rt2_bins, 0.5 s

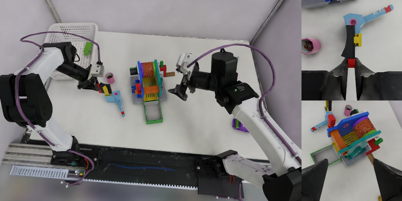R 273 -83 253, 37 85 -37, 92 -29 25, 85. L 298 247 111, 2 -69 -72, -100 -4 1, 10. Camera -122 -14 829, 46 2 -89, 7 -100 1

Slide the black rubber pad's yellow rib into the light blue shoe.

0 128 128 128 128 128 128 1 127 126 124 126 125 126 255
